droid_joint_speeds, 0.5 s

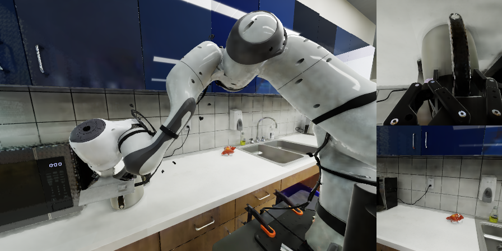R joints 38 38 24 -99 -73 132 108, 465 567 139, 62 -2 -78, 4 100 1, 62. Camera -56 454 437, 92 -38 -13, -39 -92 -4

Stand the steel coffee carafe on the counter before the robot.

[-0.01, 0.01, 0.02, 0.01, -0.01, -0.01, 0.00, 0.29]
